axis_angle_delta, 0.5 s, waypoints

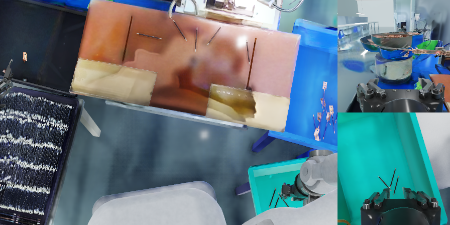R 100 -425 -203, -13 5 -99, 26 97 2, 28. L 541 326 154, 93 -25 -27, -26 -96 -1, 88. Camera 85 -47 1136, 25 -4 -97, -15 -99 0

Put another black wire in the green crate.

right position: 2.2 0.3 4.8; rotation: -0.26 -0.83 0.49 1.4; gripper: 2.8
